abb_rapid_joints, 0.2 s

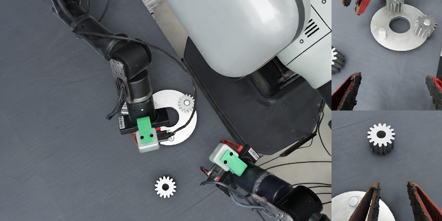R joints 0 154 -47 -68 -66 39, 282 46 70, 27 64 -72, 93 -37 1, 29. L joints 16 109 -26 75 41 -24, 176 155 84, 24 -68 -70, -95 -32 -1, 67. Camera 290 127 1012, -9 -13 -99, -83 55 0
T_ROB_R: MoveAbsJ [-0.5,153.9,-46.8,-68.4,-66.5,38.6], vmax, fine, tool0;
T_ROB_R: g_MoveTo 29.0;
T_ROB_L: MoveAbsJ [15.8,109.2,-26.3,75.3,40.7,-23.9], vmax, fine, tool0;
T_ROB_L: g_MoveTo 67.3;

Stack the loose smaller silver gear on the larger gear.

T_ROB_R: MoveAbsJ [2.5,152.1,-46.9,-60.2,-65.1,29.1], vmax, fine, tool0;
T_ROB_R: g_MoveTo 62.0;
T_ROB_L: g_MoveTo 68.4;
